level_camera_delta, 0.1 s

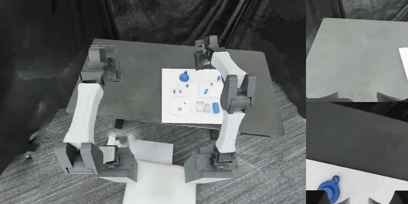R 266 791 638, -9 83 56, 98 -2 19, 35. L -193 641 476, 2 66 75, 100 1 -3, 74. Camera 871, -1 88 47, 100 1 0

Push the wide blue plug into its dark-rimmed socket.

R533475498514505500501 L500500500500500500500
